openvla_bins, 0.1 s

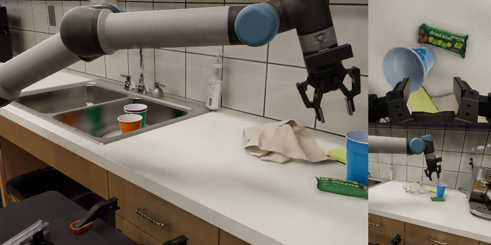R 346 -24 887, 32 91 26, -94 27 21, 54. Camera 429, 0 -95 -31

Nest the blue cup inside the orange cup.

129 130 128 128 128 128 161
